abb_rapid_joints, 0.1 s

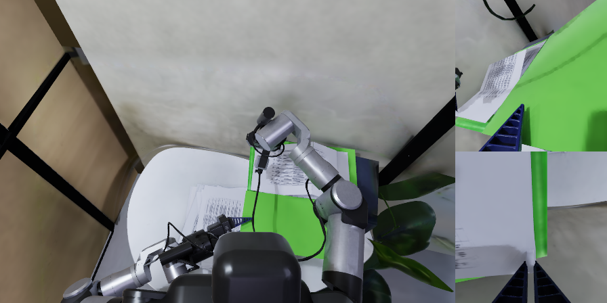R joints -93 -36 58 -57 -73 78 142, 591 -91 297, 30 12 -95, 16 97 17, 9. L joints -11 52 -44 -137 31 12 117, 286 -55 308, 41 -91 -8, -80 -31 -52, 24. Camera -12 19 1306, 50 0 -87, 0 -100 -1
T_ROB_R: MoveAbsJ [-92.9,-36.2,57.9,-56.6,-73.3,77.7,142.1], vmax, fine, tool0;
T_ROB_R: g_MoveTo 8.9;
T_ROB_L: MoveAbsJ [-11.5,52.0,-43.7,-137.4,30.9,11.8,117.1], vmax, fine, tool0;
T_ROB_L: g_MoveTo 24.2;

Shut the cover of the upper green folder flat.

T_ROB_R: MoveAbsJ [-92.6,-36.0,57.9,-56.5,-73.3,77.2,141.8], vmax, fine, tool0;
T_ROB_R: g_MoveTo 0.0;
T_ROB_L: g_MoveTo 23.7;
